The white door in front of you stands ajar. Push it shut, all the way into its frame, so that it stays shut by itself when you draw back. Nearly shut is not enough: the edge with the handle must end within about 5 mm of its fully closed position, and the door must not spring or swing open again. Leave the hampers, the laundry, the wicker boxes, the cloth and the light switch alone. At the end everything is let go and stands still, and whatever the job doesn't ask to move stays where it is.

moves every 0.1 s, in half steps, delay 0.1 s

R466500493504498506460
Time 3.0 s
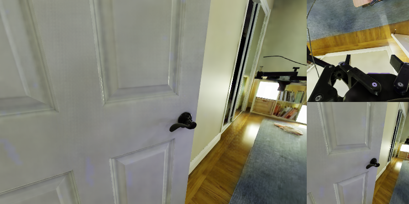C518 R646485368512597520416520450084e694432248

R430500488509494511460
R369500475516490522460
R326500465522488530460
R302500455525488533460
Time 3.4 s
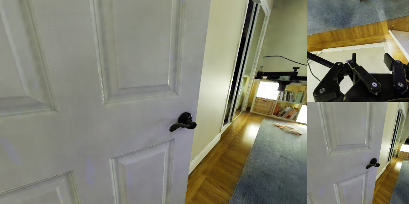C518 R631485367503596526417517447052e695432249

R296500453524488535460
R298500454524488535460
R299500459523488535467
R297500466521490534477
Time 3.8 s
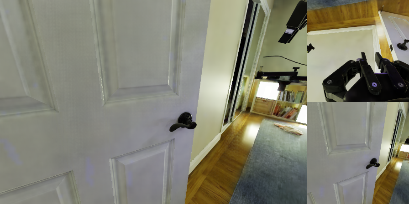C518 R600484360484591539419511442014e695431251

R292502473519490533486
R289504483516490530500
R285506490514490528500
R288504505511492525500
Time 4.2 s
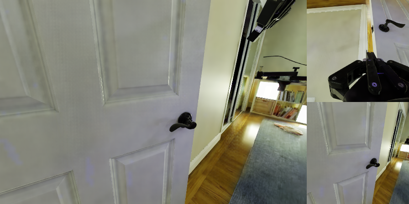C518 R570485355467582548422505438000e687427256

R293498524510494520500
R334496545508496515500
R372494558507498511500
R416494557504498508500
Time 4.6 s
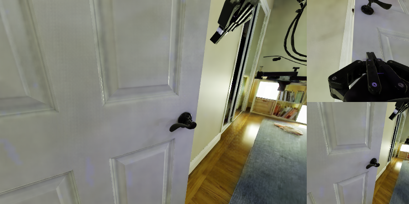C518 R544486357458576550424501435000e673422266

R446490550
R464488539
R473486533
R474486536
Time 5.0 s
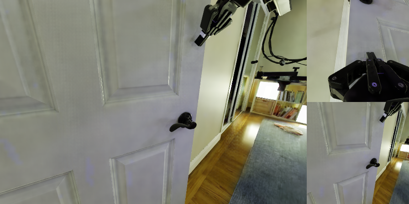C518 R539486363457575549425499434000e666420273

R472488541504498501500
R462490559
R452490579
R440490594504496501500
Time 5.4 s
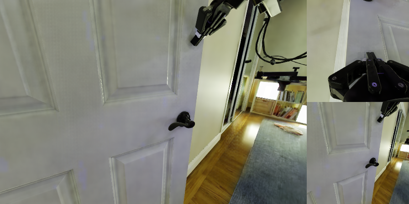C518 R536486368456575550424500434000e662420277

R433490604502494501500
R430490608502494501500
R427490609502494501500
R426492606504494499500
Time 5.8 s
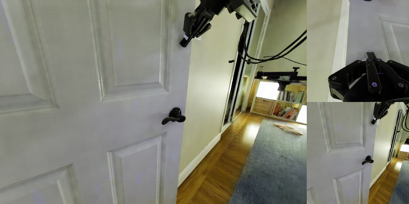C518 R530486379456575549425499434000e656420286

R425492602504494499500
R426492598503494499500
R428492594503494499500
R434492588503494497500
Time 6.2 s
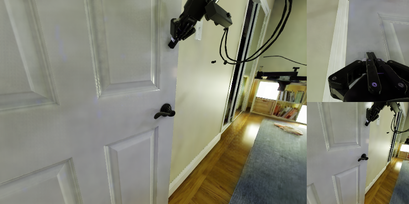C518 R519486393454574548427498432000e647424300

R438492583503494497500
R443492574503496497500
R444490568
R450490557503496497500
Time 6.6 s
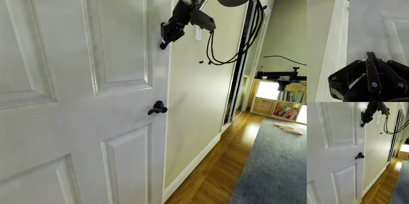C518 R512486403453574548427498431000e641428310

R454492550503496497500
R461492542504496495500
R467492538504498495500
R473492531504498495500
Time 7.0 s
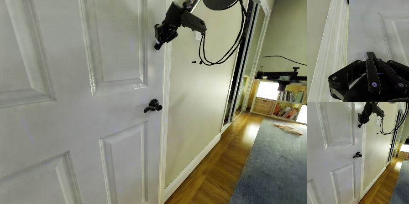C518 R507486408452574547428498431000e637432315

R479490527
R484490522
R488490519
R490492518
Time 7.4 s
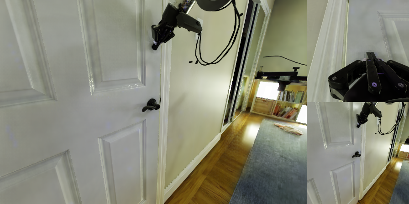C518 R504486410452575547428498430000e635434318

R488492517
R488492519
R487492521
R489492520
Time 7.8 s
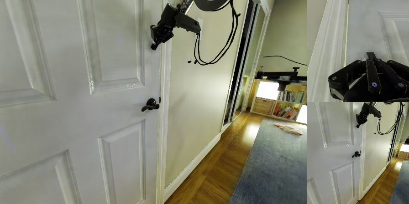C518 R503486411452575547428498430000e634435318

R491492516
R491492516
R490492518
R490492518
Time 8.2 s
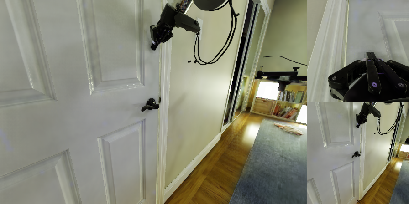C518 R503486411453575546428498431000e633435319

R490492518
R491492516
R491492516
R491492516
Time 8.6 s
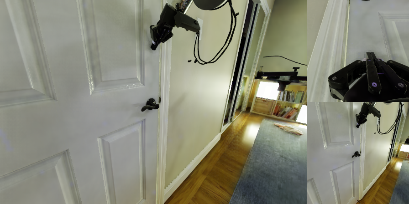C518 R503486411454576547428499430000e633435319

R515492492504498501540
R540492469504498501540
R566492439504498501540
R595492415503500499540
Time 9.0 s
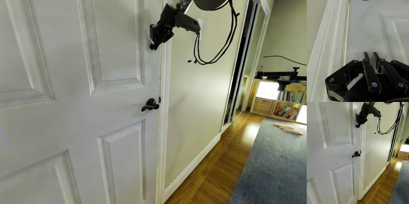C518 R504486410453574547429499430022e635433316

R611492403501500498540
R617494399501502498540
R607498410501502498540
R593502425501502498535
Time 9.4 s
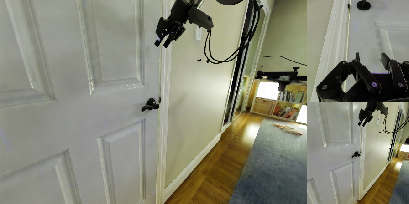C518 R514484399453574548429500429057e643427307

R570504447500500500527
R549504465500500500517
R536504478500500500508
R526504485
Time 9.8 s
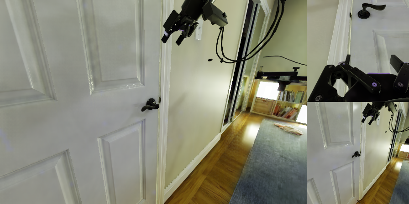C518 R520484394453574548429500430084e647423300

R521502488
R518500489
R516498488
R513496492
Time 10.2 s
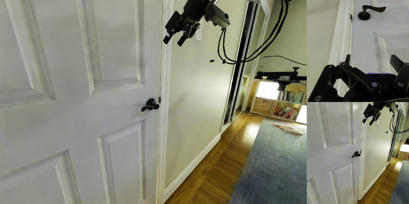C518 R522485393453574548429500430084e649423299

R508496494
R503498497
hold
R497502503
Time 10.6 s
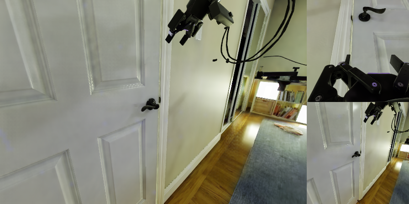C518 R524484392453574548429500430084e650422297

R495502503
R495500503
R495500503
R495500503
R495500503
R495500503
R495500503
R495500503
R495500503
R495500503
R495500503
R495500503
R496500501
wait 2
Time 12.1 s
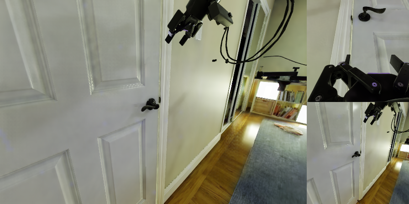C518 R523485392453574548429500430084e649422297

hold
hold
hold
hold
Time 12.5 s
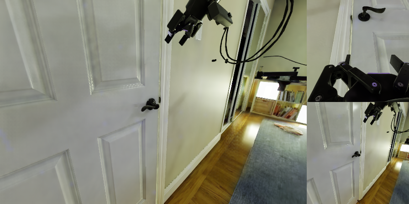C518 R523485392453574548429500430084e649422297

hold
hold
hold
hold
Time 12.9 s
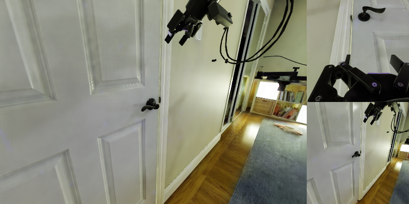C518 R523485392453574548429500430084e649422297

hold
hold
hold
hold
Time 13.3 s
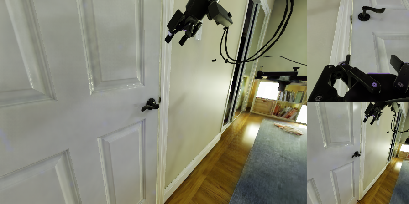C518 R523485392453574548429500430084e649422297

done
